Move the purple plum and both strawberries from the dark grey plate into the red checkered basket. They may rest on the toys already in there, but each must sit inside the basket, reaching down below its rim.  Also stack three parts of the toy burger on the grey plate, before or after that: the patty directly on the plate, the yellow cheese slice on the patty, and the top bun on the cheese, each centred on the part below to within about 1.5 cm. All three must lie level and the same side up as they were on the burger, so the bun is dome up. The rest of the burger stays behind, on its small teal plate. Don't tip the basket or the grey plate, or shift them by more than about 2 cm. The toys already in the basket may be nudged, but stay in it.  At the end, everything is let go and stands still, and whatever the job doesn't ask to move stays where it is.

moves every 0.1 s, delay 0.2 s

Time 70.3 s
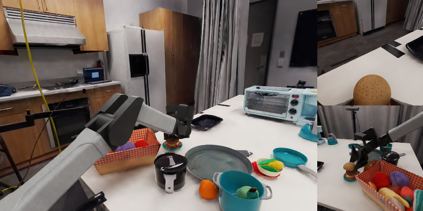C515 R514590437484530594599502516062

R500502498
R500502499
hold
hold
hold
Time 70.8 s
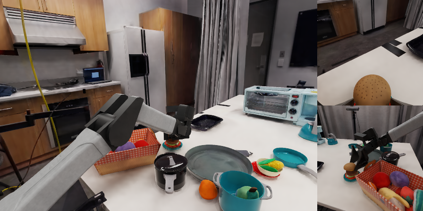C515 R514591436484531594599503516062

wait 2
R500502499
R501505499
R501508498
R501510498
R500507499
R501504499
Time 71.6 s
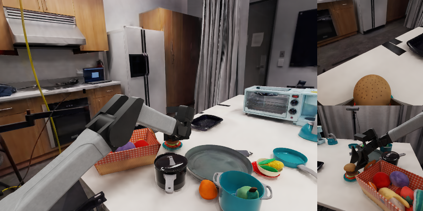C515 R514592436484532593599504516062

hold
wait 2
R501500500502500499514
R501500500502500499513
R500501500501500499510
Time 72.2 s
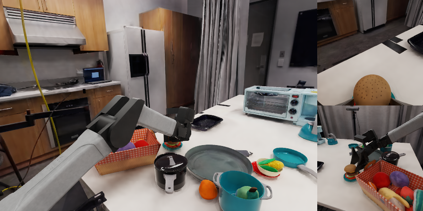C515 R514593436484532593599503516064

R499503498
R499503498
R499502498
R501501498
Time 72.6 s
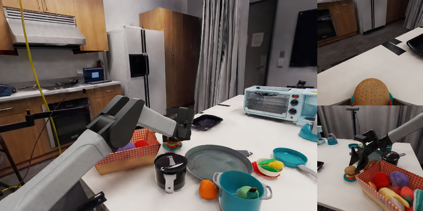C515 R514594436484531594599502516075

R501503496
R502504496
R502504496
R503502497
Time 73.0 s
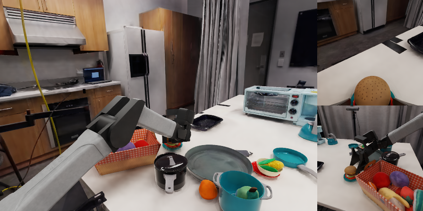C515 R514595436484531594599503516075

R503501498
R502502499
R501503499
R500503499
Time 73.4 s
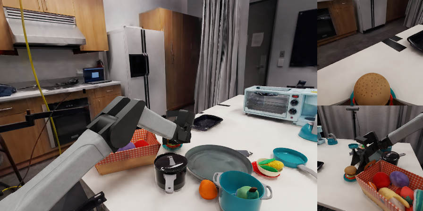C515 R514596435484531594599503516075

R500504499
R500503499
R500503499
R500503499
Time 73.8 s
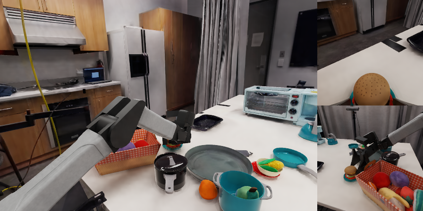C515 R514596435484531594599502516075

R500503499
R501503499
R500502499
hold
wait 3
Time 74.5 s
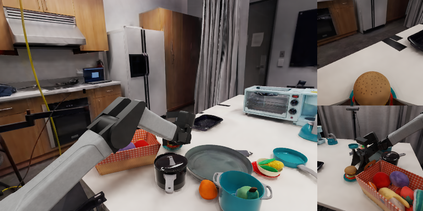C515 R514597435484531594599503516075

R500499500500500500494
R500499500500500500494
R500498500500500500488
R500498500500500500488
R500499500500500500488
R500499500500500500488
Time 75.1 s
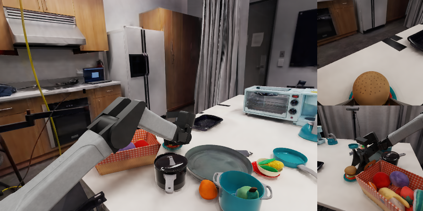C515 R514597435484531594599503516061

R500499500500500500488
R500499500500500500494
R500499500500500500494
R500499500500500500494
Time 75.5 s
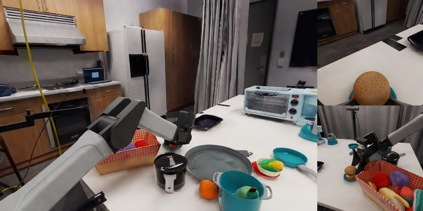C515 R514597435484531594599503516060

R500499500500500500504
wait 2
R500495501
R499491501
R499486501
R498480502
R498472502500502500500
R498464502
R498465502
R499466503
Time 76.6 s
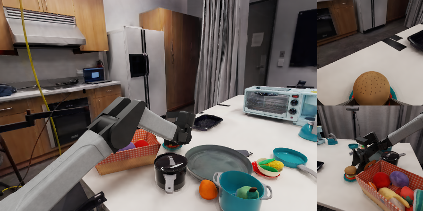C515 R514597435484532593599503516060

R500468503
R500471504
R500472504
R500472504502502499500
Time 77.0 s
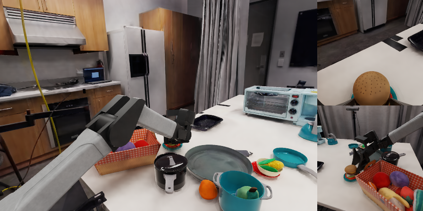C515 R513595434484532593599504516060

R501473504502502498500
R501480503
R500492502
R499503501
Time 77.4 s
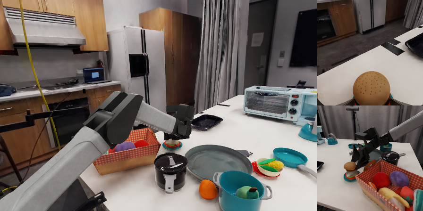C515 R515587435486531594599501514060

R498509500
R497509500
R498508501
R498508501
